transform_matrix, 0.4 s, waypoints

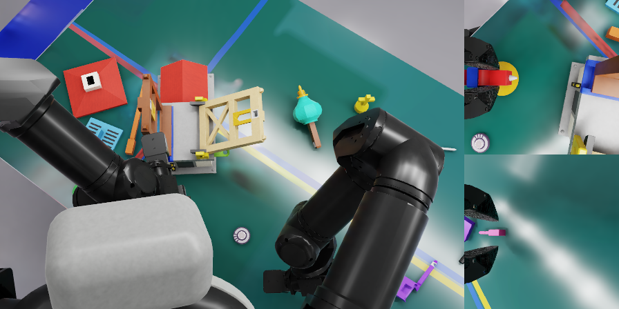R 111 -388 25, 1 -50 -86, 100 6 -2, 36. L 237 30 90, 1 1 -100, 27 -96 -1, 22. Camera 78 -111 1114, 29 2 -96, 6 -100 0
right matrix: -0.066 0.998 0.014 0.111 0.862 0.064 -0.503 -0.388 -0.503 -0.021 -0.864 0.025; gripper: 0.036
left matrix: 0.962 0.272 0.006 0.237 0.272 -0.962 0.013 0.030 0.009 -0.011 -1.000 0.090; gripper: 0.022

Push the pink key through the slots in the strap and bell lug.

right matrix: -0.064 0.998 0.009 0.110 0.862 0.060 -0.503 -0.394 -0.503 -0.024 -0.864 0.015; gripper: 0.035
left matrix: 0.962 0.272 0.005 0.237 0.272 -0.962 0.012 0.029 0.009 -0.010 -1.000 0.090; gripper: 0.000
